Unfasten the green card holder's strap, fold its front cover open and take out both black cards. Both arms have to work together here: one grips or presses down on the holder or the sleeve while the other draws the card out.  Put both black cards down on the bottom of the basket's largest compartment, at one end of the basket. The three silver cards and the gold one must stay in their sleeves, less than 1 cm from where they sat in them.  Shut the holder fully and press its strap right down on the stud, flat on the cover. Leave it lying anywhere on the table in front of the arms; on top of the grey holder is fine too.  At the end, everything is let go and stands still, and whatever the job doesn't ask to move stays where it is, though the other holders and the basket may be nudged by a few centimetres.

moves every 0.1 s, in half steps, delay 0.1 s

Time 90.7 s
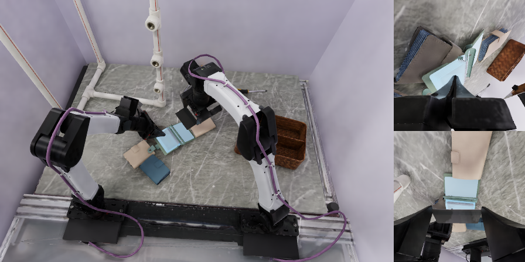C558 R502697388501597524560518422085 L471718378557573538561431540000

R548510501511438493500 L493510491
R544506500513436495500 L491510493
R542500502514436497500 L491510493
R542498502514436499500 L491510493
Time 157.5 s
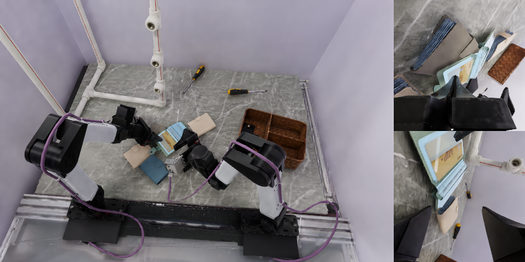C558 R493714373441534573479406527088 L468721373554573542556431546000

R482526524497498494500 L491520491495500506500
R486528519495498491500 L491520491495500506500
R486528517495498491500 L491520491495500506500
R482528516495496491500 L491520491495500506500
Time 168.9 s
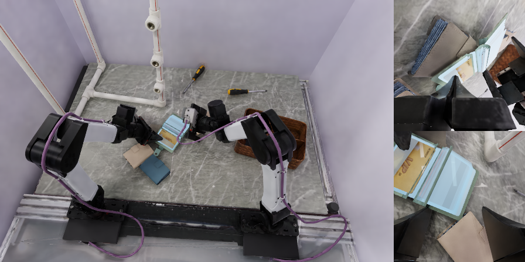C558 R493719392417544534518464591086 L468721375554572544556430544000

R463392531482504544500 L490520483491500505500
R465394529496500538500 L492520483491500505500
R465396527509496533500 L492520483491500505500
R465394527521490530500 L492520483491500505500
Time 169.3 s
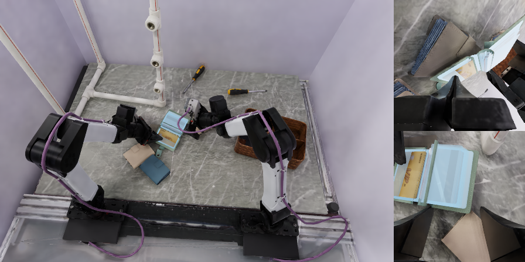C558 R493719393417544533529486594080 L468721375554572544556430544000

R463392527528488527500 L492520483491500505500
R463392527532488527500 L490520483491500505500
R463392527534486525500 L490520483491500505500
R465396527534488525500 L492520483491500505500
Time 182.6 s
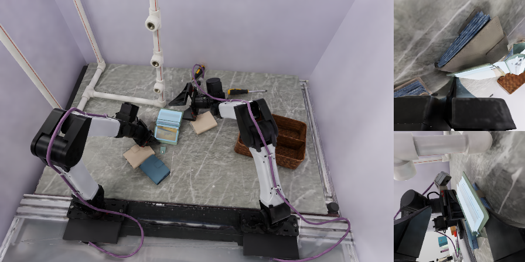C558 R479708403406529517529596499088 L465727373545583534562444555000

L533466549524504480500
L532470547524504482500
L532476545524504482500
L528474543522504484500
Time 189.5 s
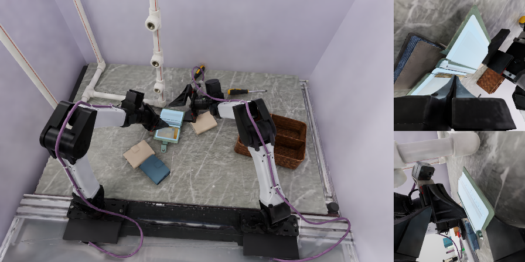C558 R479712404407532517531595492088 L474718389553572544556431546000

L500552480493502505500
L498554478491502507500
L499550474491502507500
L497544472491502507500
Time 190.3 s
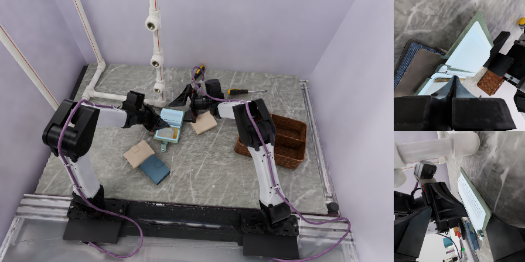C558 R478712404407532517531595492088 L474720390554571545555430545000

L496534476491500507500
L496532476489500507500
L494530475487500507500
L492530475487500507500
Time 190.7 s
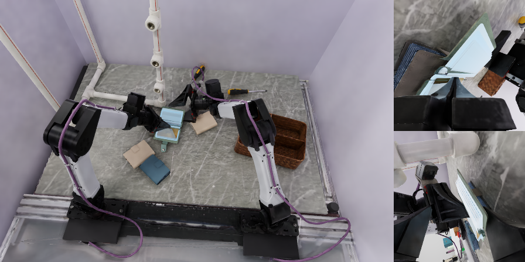C558 R478712404407532517531595492088 L475721390554570546555429544000

L490528475487500507500
L490526477487500507500
L490524479487500507500
L490524479487502507500
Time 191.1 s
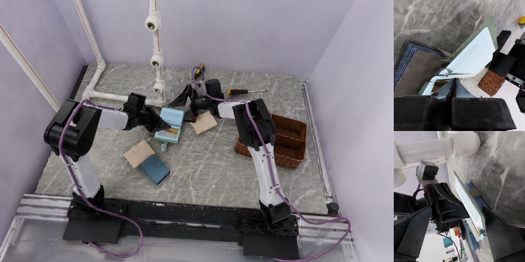C558 R478712404407532517531595492088 L475721390554570547555429544000

L490524477487502507500
L490524477487502507500
L490524477487502507500
L490524477487502507500
L490524479487502507500
L490524477487502507500
L490524479487502507500
L490524475487502507500
L489522473487502507500
L489522471487502507500
L487520469487502507500
L485520464487502507500
L486518462487502507500
R500486500510494501500 L486518462487502507500
R502474502520488504500 L484520460485502507500
R502466498530482505500 L484520460485502507500
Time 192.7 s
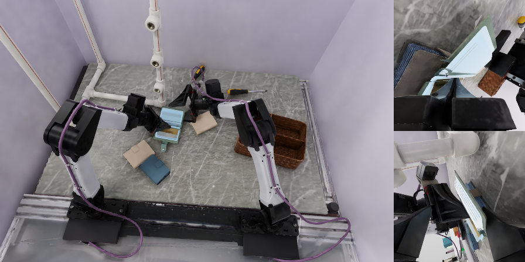C558 R478712404407532517532595494088 L475721390554569547555428543000

R503460492536476505500 L484520460485502507500
R504458482540472506500 L484520460485502507500
R506456478544470506500 L484518462485502509500
R509454473545470508500 L484518460485502509500
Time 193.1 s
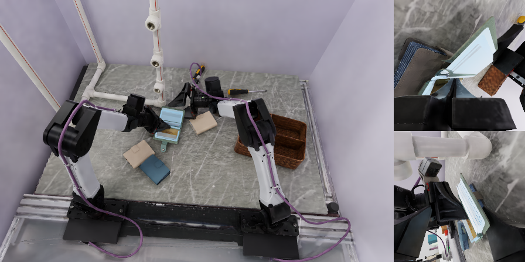C558 R478710404406529515531594512088 L475721389554569548554428543000

R509448471547470509500 L484518460485502509500
R509444469545470510500 L484518460485502509500
R509440467543472512500 L484518462485502509500
R509438467539474514500 L485516466485502507500
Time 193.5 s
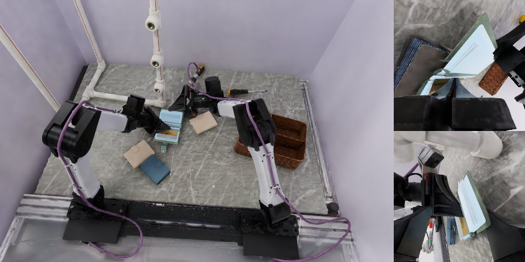C558 R478710402404527510529591530088 L475721388554570547554428543000

R511436465537476514500 L485516466485502507500
R512440463535478513500 L485516466485502507500
R512442463533478513500 L485516466485502507500
R511446465527480511500 L485516466487502507500
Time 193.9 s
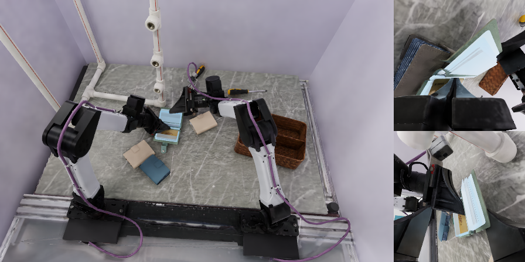C558 R478707400403522505522585548088 L475721388554570547554428543000

R509450471519484510500 L485516466485502507500
R508454475513488507500 L485516466485502507500
R508456477507490507500 L485516468485502507500
R508458477505492507500 L485516468485502507500
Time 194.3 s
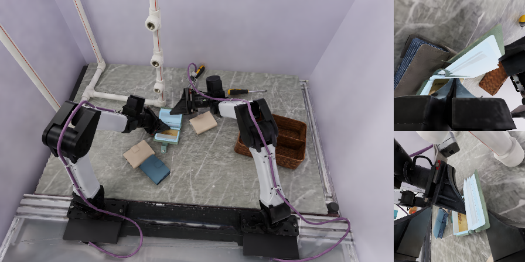C558 R479706399402520503518581556088 L475721388554570547554428543000

R508458477503492506500 L485516468485502507500
R508460481503492506500 L485516468485502507500
R505470488502494504500 L485516468485502507500
R504486496 L485516468485502507500
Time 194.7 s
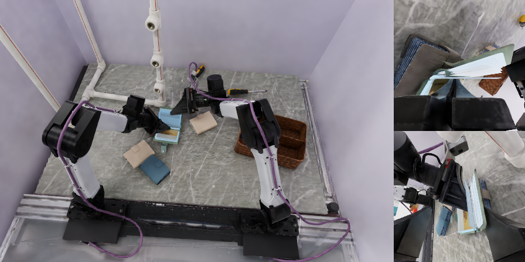C558 R479702396402518500514580559088 L475721388554570547554428543000

L485516468485502507500
R502506500 L485516468485502507500
R502506498 L485516468485502507500
R500506498 L485516468487502507500
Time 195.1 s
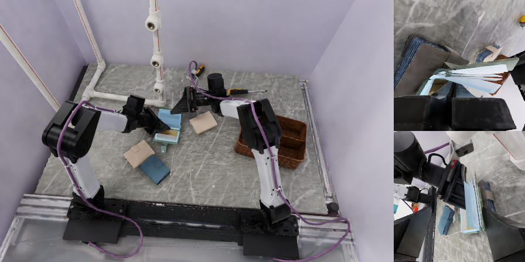C558 R479700396401517499513579560088 L475721388554570547555428544000

R500506500 L485516468487502507500
R500506500 L487516471487502507500
R500506502 L487516471487502507500
R500506502 L487516473487502507500
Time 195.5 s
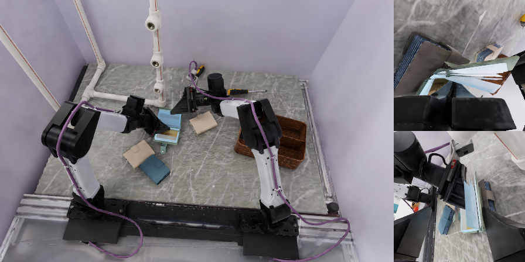C558 R479700395401516498512579560088 L475721387554570547555429544000

R500506502 L488516475487502507500
R500506502 L488514475489502505500
R500506502 L488516477489502505500
R502506502 L488514477489502505500
R502504502 L488514477489502505500
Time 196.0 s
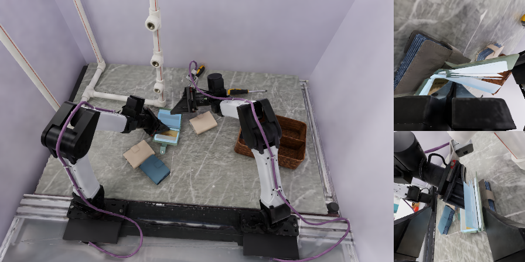C558 R479700395401517498512580559088 L475721387554570546555429544000

R500504502 L490514479489502505500
L490514479489502505500
L490514481489502505500
L490514481489502505500
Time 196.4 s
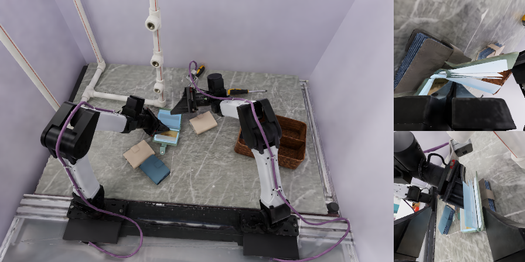C558 R479700395401517498513580559088 L474721386554571546555429545000

L490514481489502505500
L490514481489502505500
L490514481489502505500
L490514481491502505500
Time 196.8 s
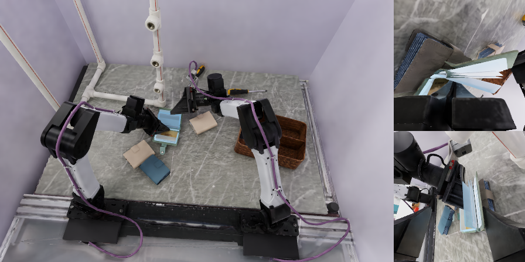C558 R479700395401517499513580559088 L474721386554571546555430545000

L490514481489502505500
L490514481491502505500
L490514481491502505500
L493510487489502505500
L495506491491502505500
L498500496491498505500
L500496500491496505500
L500488502494482503500
L500482504494470503500
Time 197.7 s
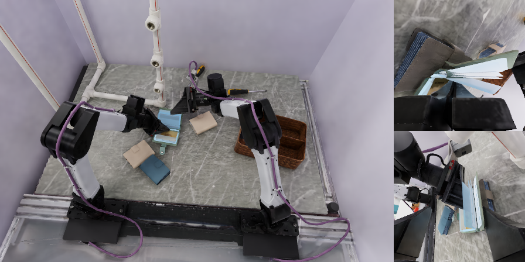C558 R479700396401517499513580559088 L474721386553572545556431546000

R502502504 L499482512496470502500
R501504508502502500500 L502482520498474500500
R501504512 L503482530502480496500
R501506514 L505480537504484496500
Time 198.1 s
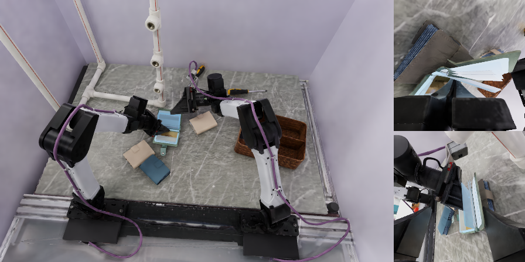C558 R479700396401517499513580559088 L474721385546576546553435554000

R500508518504502500500 L504480545506484497500
R502508520 L505480551508484497500
R502508524506504501500 L507480557510484497500
R501506528506504501500 L506480563512482499500
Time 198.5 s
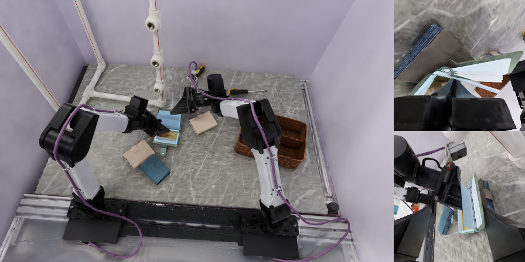C558 R479701396402517499514580558088 L474722385545577545550436559000

R503504530508504501500 L506480567512482499500
R501502530508504501500 L505478571514480499500
R501500526508502501500 L499472554516482500500
R502498522508502503500 L494464538518484500500
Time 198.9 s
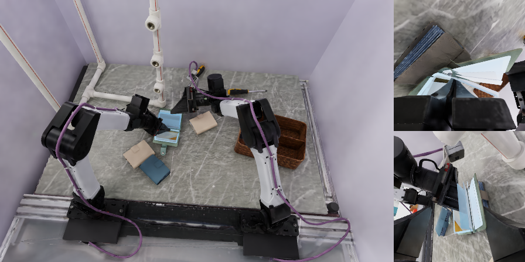C558 R479702398402518501515580558088 L475722386544579544548439562000

R502498518508502501500 L490464521520484500500
R502502516506502501500 L485464507520486500500
R502500516506502501500 L484466496518488498500
R502502516506502501500 L487468493517492496500
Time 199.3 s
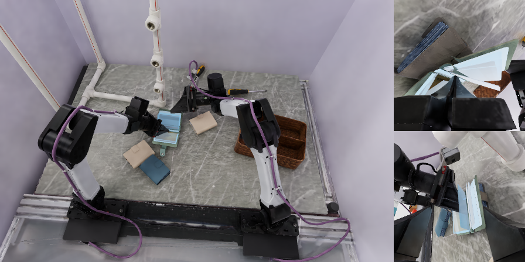C558 R479702398402518501515579559088 L473722384540579547547438563000

R503500514506502501500 L495468506517494494500
R501502510 L500474518517494494500
R501500506 L505482527515496493500
L505482529515496493500
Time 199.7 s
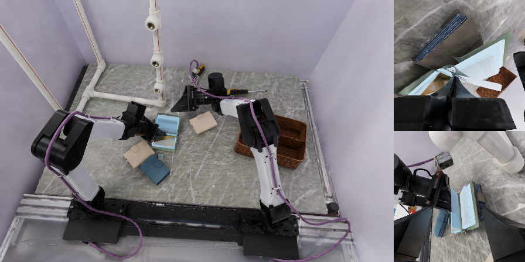C558 R480702400402518502516579559088 L471722380539578548547438563000

L505488527515496493500
L506492525513496495500
L504494524513496495500
L504500522511496495500
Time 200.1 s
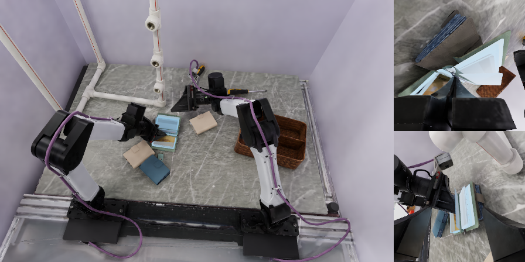C558 R480702400402518503516578560088 L471722380540577550546436561000

L502506520508496497500
L502506520508496497500
L502506520506496499500
L500506518506496499500
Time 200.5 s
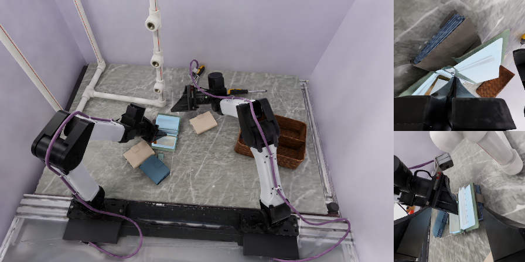C558 R480702400402517503515578561088 L471722381541575551546434560000

L500506518504496498500
L498506518504494500500
L498506518504494500500
L498506518504494500500
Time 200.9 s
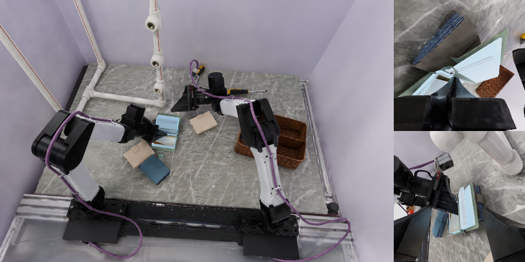C558 R480702400402517503515578561088 L472722381542575552545434559000

L498506518504494500500
L498506518504494500500
L498506518504494500500
L498506518504494500500
L498506518504494500500
L498506518502494500500
L498506518504494500500
R498508502486504499500 L499500510504494500500
R495514506472508499500 L500492504504494500500
R495520508458512498500 L500480500
R495524510448516497500 L498468496
R493522507446518495500 L497458492
R493518505446518495500 L497448492
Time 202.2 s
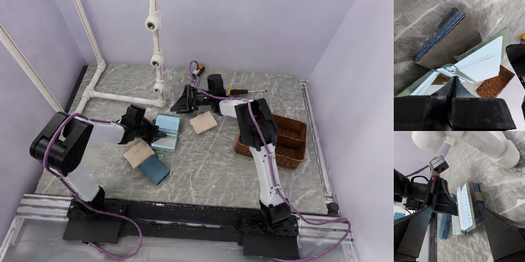C558 R479705401402519504519586547088 L471723378539577551546436561000

R493512491460514496500 L503446492511496493500
R492512477470508497500 L505450490515496489500
R491512463480504498500 L512458503521496486500
R493514451486502499500 L516464518524496484500
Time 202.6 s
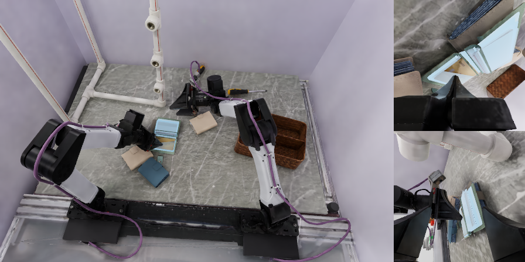C558 R479707402403521508523592532088 L467724368536583544550444566000

R494504459490502499500 L521472536526494484500
R489486469 L522484540524494484500
R489486473492500499500 L522490540521494486500
R489488473492498499500 L518496538519494488500
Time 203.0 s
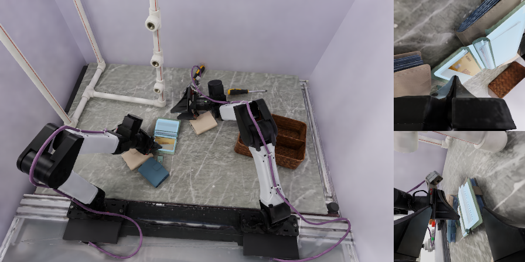C558 R480710400403522509523592530088 L468725367538580547548440564000

R489488473492498499500 L515502536515494491500
R489488473494496499500 L509510533513494495500
R489480465504494500500 L505508531510492497500
R491474463516492500500 L501506528508492499500
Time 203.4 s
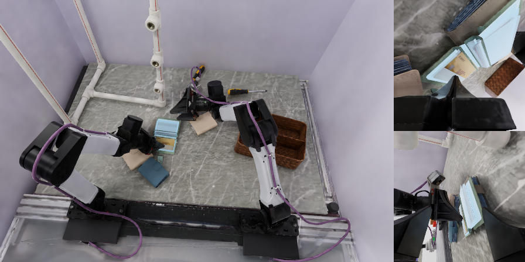C558 R479709398403522510524593529088 L470724368543576550546435560000

R492470457524486500500 L497502528508490501500
R493470451530482501500 L494506525506490503500
R493478447536480503500 L492510523504490504500
R493486443542480504500 L492510523504490504500
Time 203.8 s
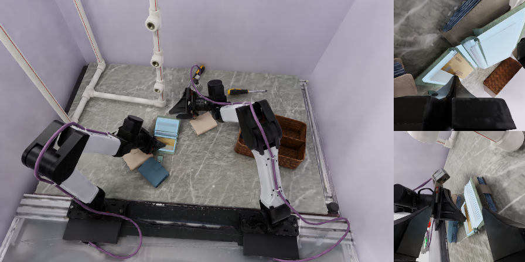C558 R479704395403521511524589540088 L471724369544574550545433559000

R494490441546478504500 L492510523504490504500
R494494441546478504500 L492508523504490504500
R494500441546480502500 L492508523504490504500
R494504441548480503500 L492508523504490504500
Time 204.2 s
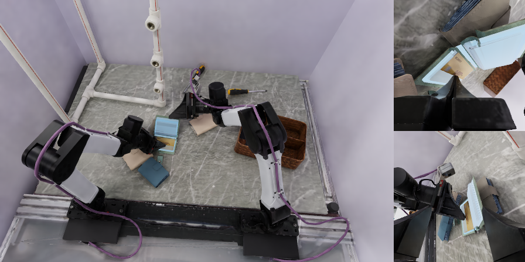C558 R479700390402517511520578560088 L471724369544574550545433559000

R493510443550484501500 L492508523504490504500
R493514445550486501500 L492508523504490504500
R493520451548490499500 L492508523504490504500
R492524457542492498500 L492508523504490504500
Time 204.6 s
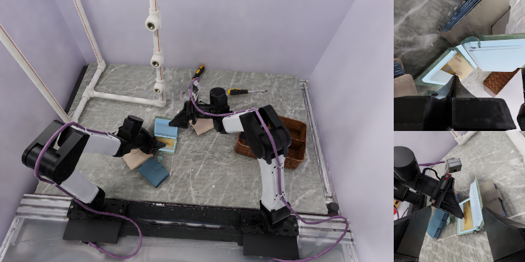C558 R479698384401513510516563576088 L471724369544574550545433559000

R491526463535494495500 L492508523504490504500
R493526473522494496500 L492508523504490504500
R492526475519494494500 L492508523504490504500
R494526475521496494500 L492508523504490504500
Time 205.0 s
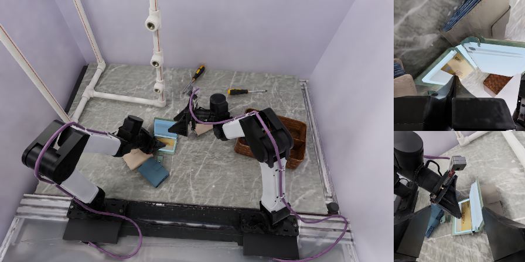C558 R478698380401510511514545588088 L471724369544574550545433559000

R495526473523496494500 L492510523504490504500
R495526471523496494500 L492508523504490504500
R496526482515496493500 L492508521504490504500
R497526488507498495500 L490508521504490504500
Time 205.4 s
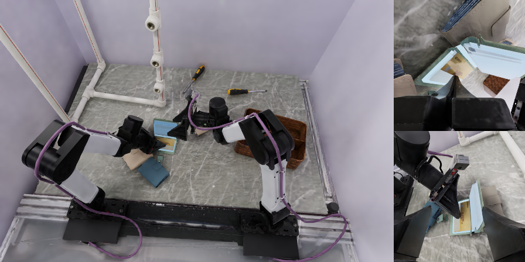C558 R478698377401510511514535592088 L471724369544574550545433559000

R499526492501498494500 L492508521504490504500
R501524492499498494500 L492508521504490504500
R501524492497498494500 L490510521504490504500
R501524494497498494500 L490508521504490504500
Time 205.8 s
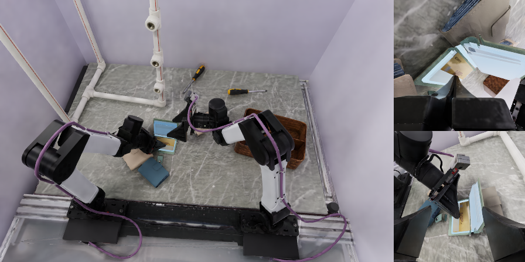C558 R477699376401510511514531594088 L471724369544574551545433559000

R501524494494498495500 L490508521504490504500
R501522494494500495500 L490508521504490504500
R501522494492500495500 L490508521504490504500
R503520494492500495500 L490510521504490504500
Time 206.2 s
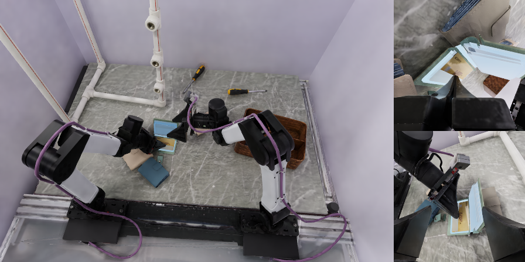C558 R477699376401510511514529595088 L471724369544574551545433559000

R503520494492500497500 L490508521504490504500
R503518494492498497500 L490508521504490504500
R503518494492500497500 L490508521504490504500
R503518494492500497500 L490508521504490504500
R501518494492498497500 L490508521504490504500
R503518494492500497500 L490508521504490504500
R503518494492500497500 L490508521504490504500
R503516494492500497500 L490508521504490504500
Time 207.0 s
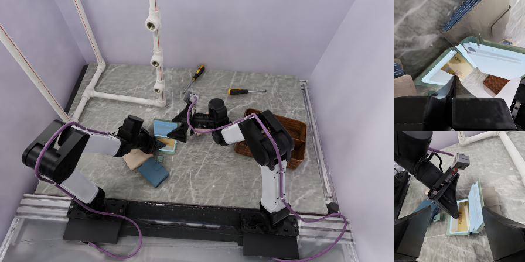C558 R477699376401510511514528595088 L471725369544574551545433559000

R501516494492500497500 L490508521504490504500
R501514494492498497500 L490508521504490504500
R501514494492500497500 L490508521504490504500
R501514494492498497500 L490508521504490504500
R501514494492498497500 L490508521504490504500
R501514494492498497500 L490508521504490504500
R501512494492498497500 L490508521504490504500
